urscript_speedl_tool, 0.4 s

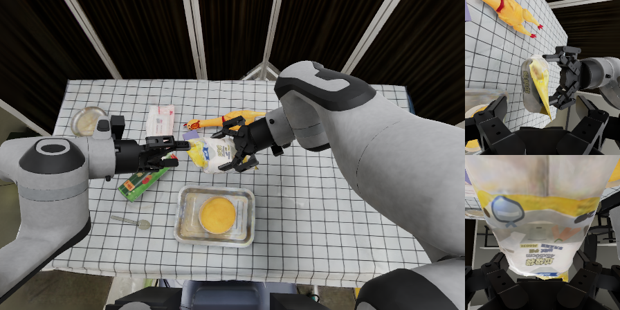R -30 627 251, -88 42 -23, 25 0 -97, 79. L -119 582 227, 84 49 23, 46 -87 14, 85. Camera 836, 1 93 36, 100 -1 0

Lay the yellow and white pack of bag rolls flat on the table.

speedl(in_tool([0.000, 0.000, 0.000, 0.00, 0.00, 0.00]), a=5) # right
rq_move(135) # right
speedl(in_tool([-0.005, -0.001, 0.084, -0.02, 0.00, 0.00]), a=5) # left
rq_move(0) # left
